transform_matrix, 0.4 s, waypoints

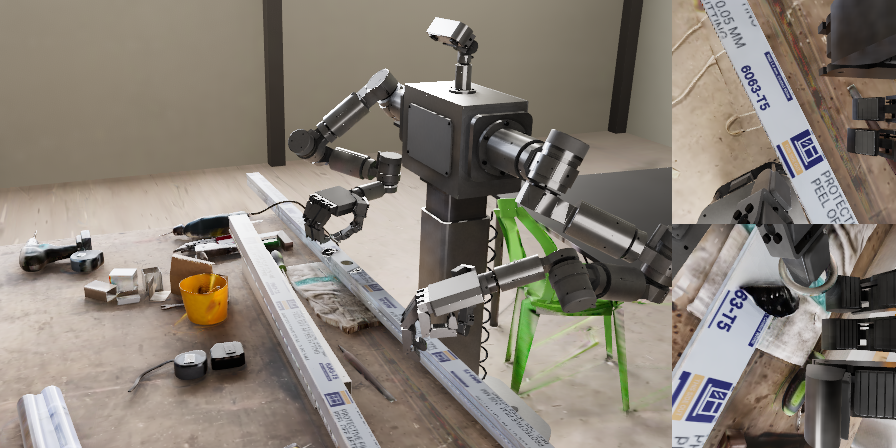R 295 -176 95, 21 14 -97, -98 5 -20, 8, tips -62 -81 123, -60 -94 118, -35 -109 116, -6 -90 63. L 256 438 100, -29 -6 -96, 95 6 -29, 71, tips -58 72 136, -71 150 129, -51 179 130, -11 105 32. Camera 943 1678 861, -32 -88 -34, -94 34 0
right matrix: -0.016 -0.978 0.206 0.295 -0.989 0.045 0.138 -0.176 -0.145 -0.201 -0.969 0.095; gripper: 0.008; thumb: -0.062 -0.081 0.123; index: -0.060 -0.094 0.118; middle: -0.035 -0.109 0.116; ring: -0.006 -0.090 0.063
left matrix: -0.076 0.954 -0.289 0.256 0.996 0.062 -0.058 0.438 -0.038 -0.292 -0.956 0.100; gripper: 0.071; thumb: -0.058 0.072 0.136; index: -0.071 0.150 0.129; middle: -0.051 0.179 0.130; ring: -0.011 0.105 0.032

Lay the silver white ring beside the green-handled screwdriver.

right matrix: -0.063 -0.974 0.220 0.298 -0.989 0.090 0.115 -0.201 -0.132 -0.210 -0.969 0.099; gripper: 0.009; middle: -0.035 -0.109 0.117
left matrix: -0.076 0.954 -0.290 0.256 0.996 0.061 -0.058 0.438 -0.038 -0.293 -0.955 0.100; gripper: 0.073; thumb: -0.058 0.073 0.135; ring: -0.011 0.105 0.033
